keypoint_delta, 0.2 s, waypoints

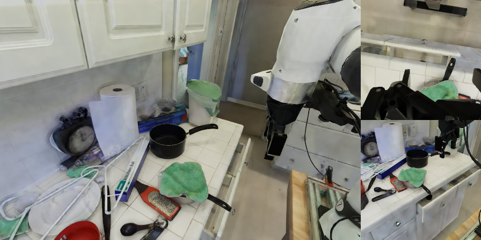R 266 305 384, 11 99 12, -34 15 -93, 88. Camera 598, 3 52 86, 100 -6 0

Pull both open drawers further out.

R511527533494500502493499502
